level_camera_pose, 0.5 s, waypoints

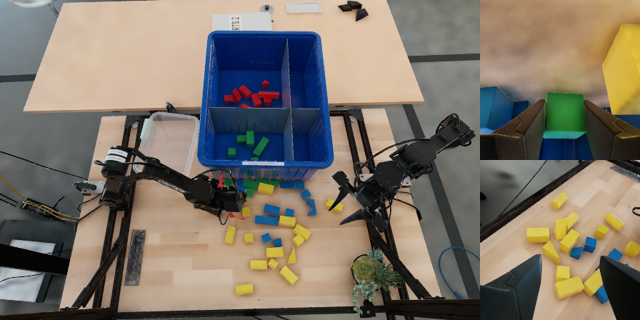R 268 799 217, -69 57 -45, -61 -13 78, 41. L -61 1009 385, 27 77 58, -91 -1 42, 28. Camera 1026, -1 90 44, 100 1 0
R567700304431557455439487578041 L485752346527577558409499542028

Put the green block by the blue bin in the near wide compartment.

R567700304431557455439487578042 L491707330533579552406526521012
